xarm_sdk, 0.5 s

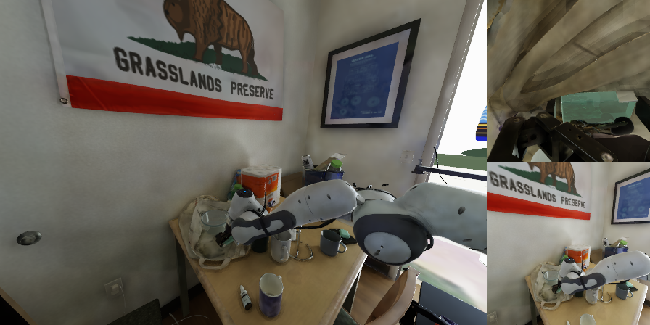R 840 218 10, 35 3 -93, -8 100 0, 88. Camera 259 574 591, 77 -60 -22, -61 -79 2
arm.set_servo_cartesian([840.1, 218.3, 9.6, -179.9, 20.8, -175.6])
arm.set_gripper_position(850)

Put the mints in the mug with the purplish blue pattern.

arm.set_servo_cartesian([838.8, 218.2, 11.5, -179.9, 20.6, -176.1])
arm.set_gripper_position(459)
